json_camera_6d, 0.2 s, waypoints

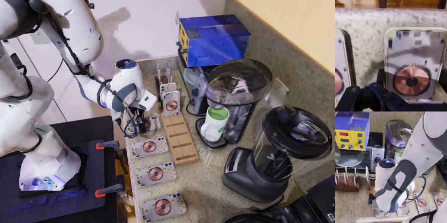R -117 61 935, 5 65 76, -25 -73 64, 76. Camera 749, 0 -66 -75
{"arm": {"position": [-0.117, 0.061, 0.935], "rotation": [-0.967, 0.219, -0.128, -0.250, -0.730, 0.636], "gripper": 0.076}}

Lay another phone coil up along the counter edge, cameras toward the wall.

{"arm": {"position": [-0.117, 0.061, 0.935], "rotation": [-0.967, 0.219, -0.128, -0.250, -0.730, 0.636], "gripper": 0.036}}
